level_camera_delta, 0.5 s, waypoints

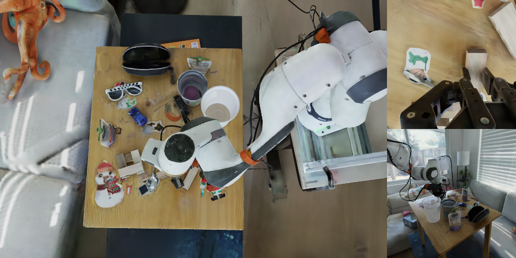R -70 1212 113, -12 99 -6, 40 0 -92, 24. Camera 1235, 0 98 20, 100 0 0

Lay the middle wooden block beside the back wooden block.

R473442510500504500476
